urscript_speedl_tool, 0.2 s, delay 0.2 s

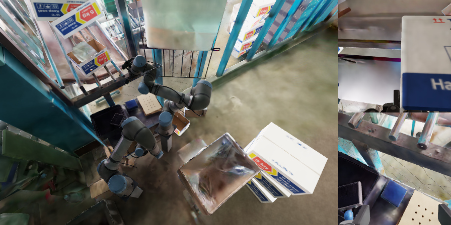R -316 1025 890, -42 87 26, 54 1 84, 88. L -300 1651 567, -13 83 55, -87 17 -46, 7. Camera 2070, 0 87 49, 100 0 0

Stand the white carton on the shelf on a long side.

speedl(in_tool([0.000, 0.000, 0.000, 0.00, 0.00, 0.00]), a=5) # right
rq_move(0) # right
speedl(in_tool([-0.044, -0.047, -0.061, 0.39, -0.02, -0.28]), a=5) # left
rq_move(237) # left
